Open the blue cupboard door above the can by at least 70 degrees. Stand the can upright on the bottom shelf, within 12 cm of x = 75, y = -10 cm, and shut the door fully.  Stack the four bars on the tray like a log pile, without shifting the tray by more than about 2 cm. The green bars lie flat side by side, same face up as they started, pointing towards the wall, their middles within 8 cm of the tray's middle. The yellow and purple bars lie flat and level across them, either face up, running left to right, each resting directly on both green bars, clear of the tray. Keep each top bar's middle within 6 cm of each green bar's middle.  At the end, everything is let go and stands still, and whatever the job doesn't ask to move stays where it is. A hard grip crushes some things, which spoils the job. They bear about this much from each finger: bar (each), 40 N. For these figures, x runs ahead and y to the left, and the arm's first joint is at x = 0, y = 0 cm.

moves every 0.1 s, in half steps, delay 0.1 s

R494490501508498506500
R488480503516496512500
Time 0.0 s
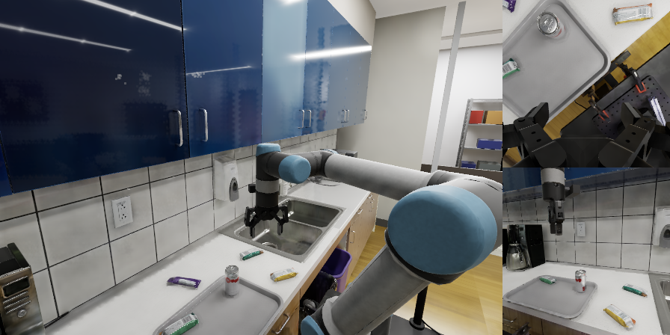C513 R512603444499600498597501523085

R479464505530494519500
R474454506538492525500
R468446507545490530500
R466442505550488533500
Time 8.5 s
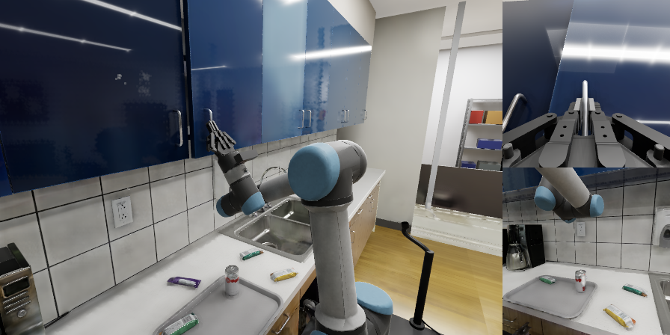C513 R467510458453417529552500585007

R546504474500484500493
R546502474500484500493
R537502480500488500493
R538504481501488498493
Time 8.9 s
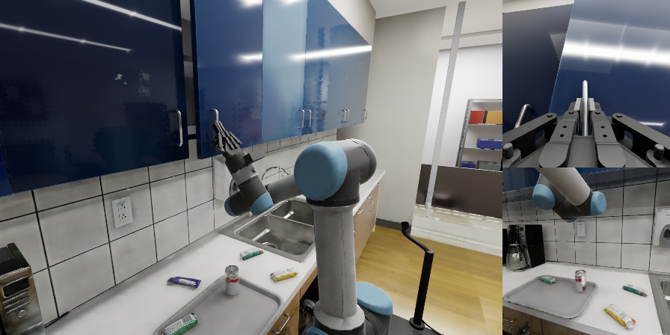C513 R472510455451417526546500589007

R538504481501488498493
R543504482501486498493
R546502481501486498493
R547502479500486500493
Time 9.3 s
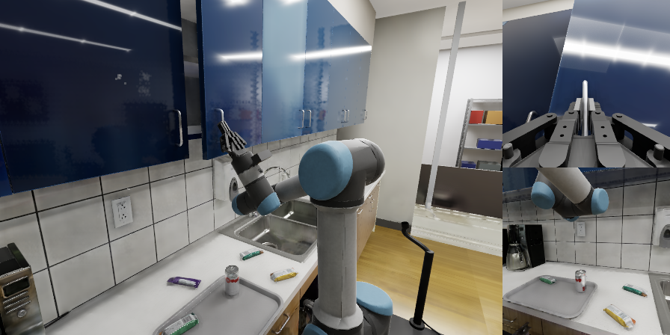C513 R477510453450417523542500591007

R548504481500486500493
R548504481500486500493
R548504481500486500493
R539502484501488498493
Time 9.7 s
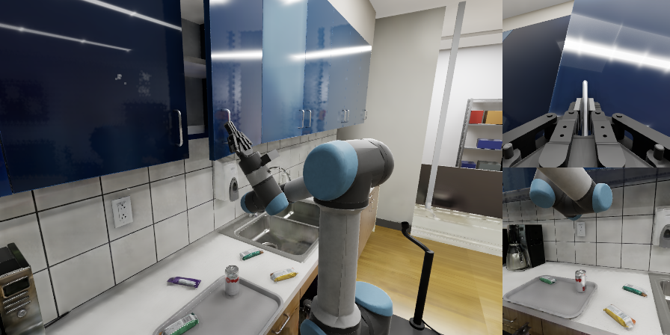C513 R482510451448417520536500593007

R538502485501488498493
R539502486501488498493
R545504486500486500493
R548504485500486500493
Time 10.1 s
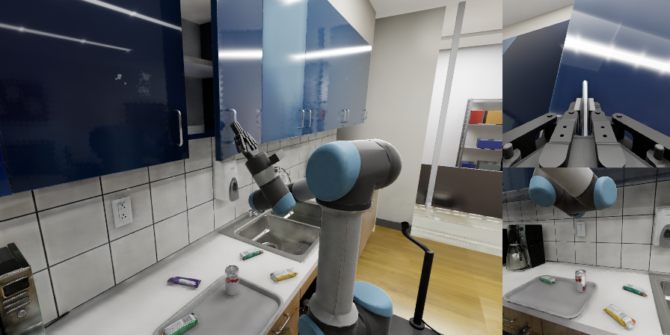C513 R487510450447417518531500595007

R549502486500486500493
R549502486500486500493
R549504486501486498493
R549504486501486498493
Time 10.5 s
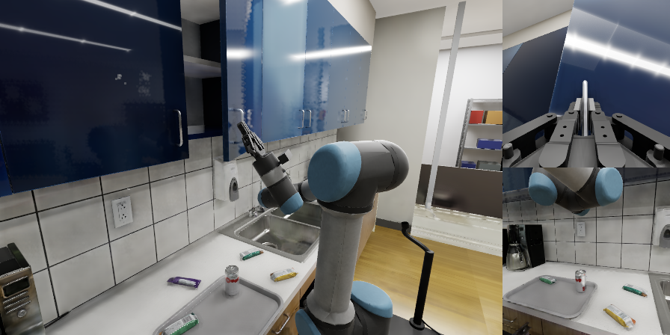C513 R493510449446417515525500597007

R541502488501488498493
R540502489500488500493
R541502490500488500493
R544502490500488500493
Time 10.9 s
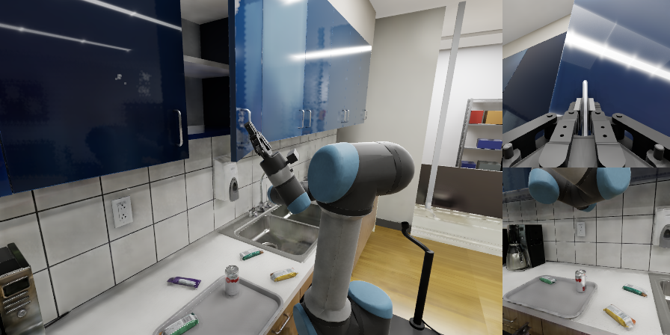C513 R498510448445417511520500598007

R549502491500486500493
R550504492500486500493
R550504492501486498493
R550504492503486500493
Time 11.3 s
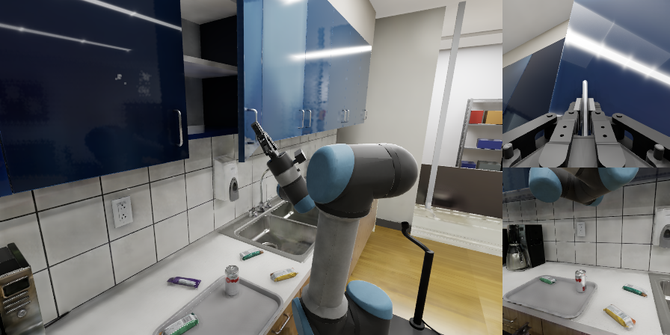C513 R503510447445417509514501599008

R550502492503486500493
R539502494500488500493
R539502494501488498493
R538502495501488498493
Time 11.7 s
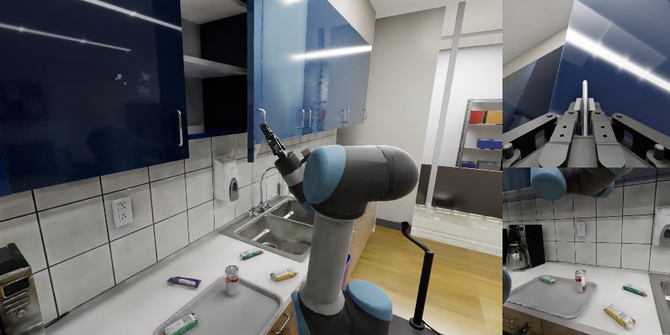C513 R509510447445417505508501600008

R542504496501488498493
R545502496504486501493
R547502497504486501493
R548502498504486501493
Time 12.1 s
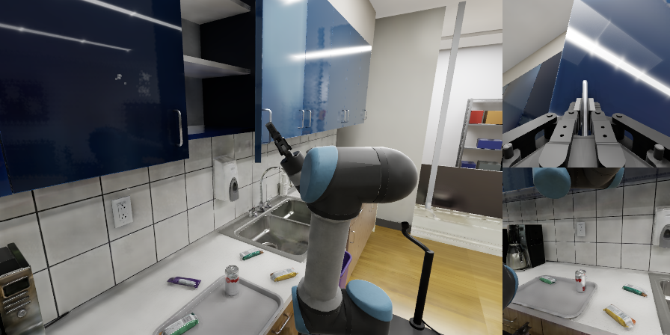C513 R514510447444417502503501600008

R548502498503486500493
R548502498503486500493
R540504496501488498493
R538502498501488498493
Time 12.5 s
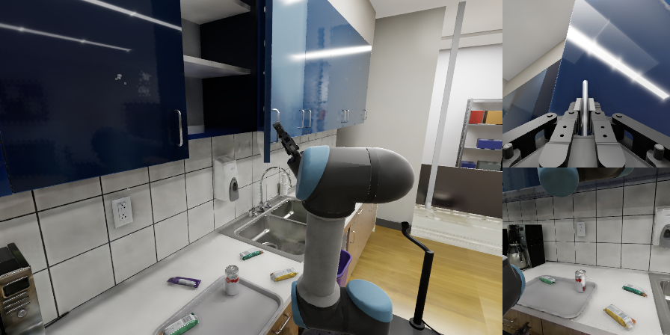C513 R520510447445417498497500600007

R540502499503488500493
R542502500503488500493
R545502503503486500493
R548502502503486500493
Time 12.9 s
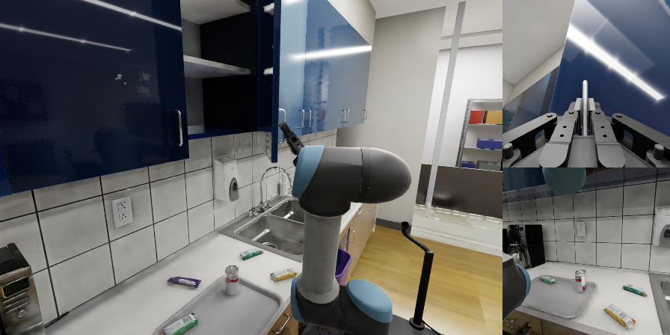C513 R525510448445417495492500600007

R548502502503486500493
R549502503503486500493
R549504503503486500493
R539504501503488500493
